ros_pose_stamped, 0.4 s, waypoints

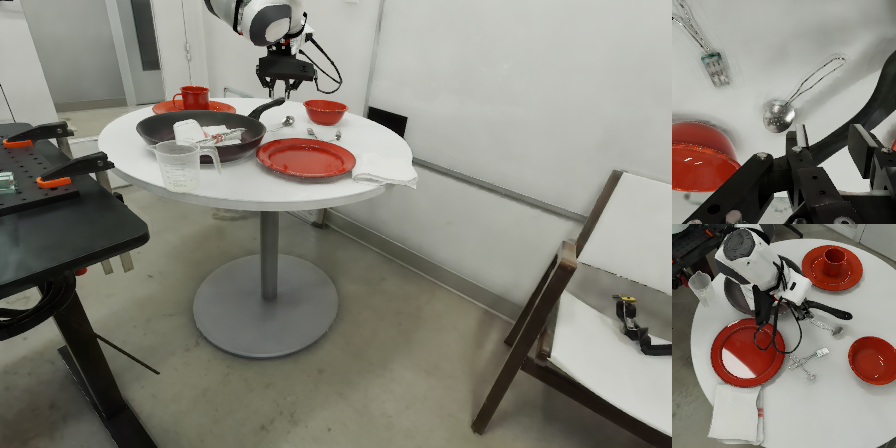R 730 22 120, 32 41 -85, -77 64 2, 36. Camera 29 -756 340, 69 50 -53, 64 -76 11
pose: {position: {x: 0.7303, y: 0.0217, z: 0.1204}, orientation: {x: -0.405, y: 0.873, z: 0.122, w: 0.241}}
gripper: {position: 0.0355}

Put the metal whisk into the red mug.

pose: {position: {x: 0.7726, y: -0.0396, z: 0.1025}, orientation: {x: -0.473, y: 0.829, z: 0.153, w: 0.256}}
gripper: {position: 0.0353}
